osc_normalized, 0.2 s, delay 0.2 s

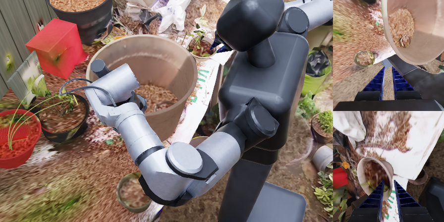R 263 -445 63, 59 -5 -81, -80 -21 -56, 30. L 303 226 330, 2 -34 -94, -24 -92 32, 23. Camera -43 785 1269, 24 -55 -80, -92 -40 -1

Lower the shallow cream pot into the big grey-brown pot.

[0.002, -0.001, -0.003, 0.000, 0.000, 0.000, 0.43, 0.000, 0.000, 0.000, 0.000, 0.000, 0.000, 0.56]
